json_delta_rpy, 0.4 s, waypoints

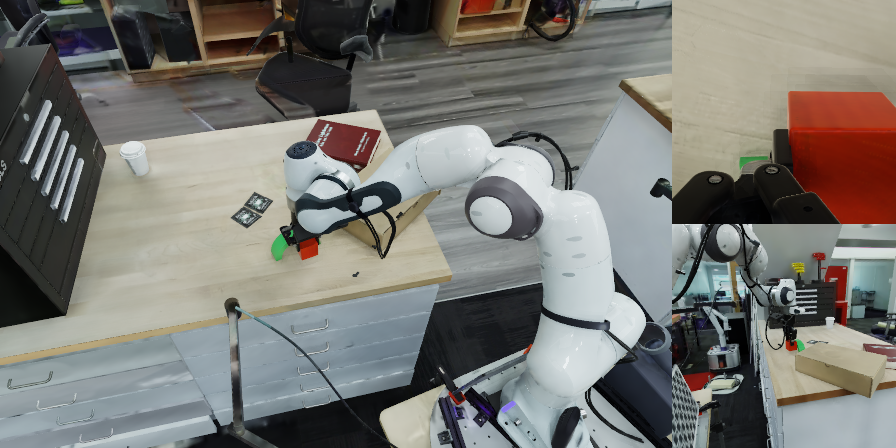R 577 353 69, 2 0 -100, -4 100 0, 52. Camera -189 577 1057, 61 -25 -75, -38 -93 0

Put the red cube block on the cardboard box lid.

{"arm": {"position": {"x": -0.6, "y": -81.7, "z": 109.0}, "rotation": {"roll": 0.1, "pitch": 1.2, "yaw": 8.0}, "grip": 0.14}}
